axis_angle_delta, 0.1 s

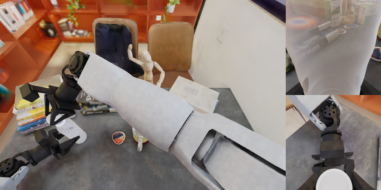R 482 263 226, -48 62 -61, 79 61 -1, 39. L 488 260 67, 65 -74 -18, -75 -66 -1, 56. Camera 286 -26 606, 60 -3 -80, -3 -100 1

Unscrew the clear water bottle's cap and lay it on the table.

right position: 0.1 -0.1 0.3; rotation: 0.18 0.05 -0.98 0.5; gripper: 0.0
left position: -0.1 -0.1 -0.1; rotation: -0.71 -0.47 0.52 0.3; gripper: 1.5
